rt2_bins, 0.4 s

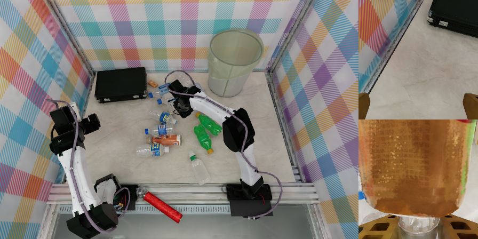R 394 1 100, 34 12 -93, -72 -61 -34, 29. L 236 416 252, 65 29 -70, 41 -91 0, 87. Camera -159 -1 970, 50 1 -87, 0 -100 -2

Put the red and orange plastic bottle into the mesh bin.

0 137 108 180 122 102 163 240 128 128 128 128 128 128 15
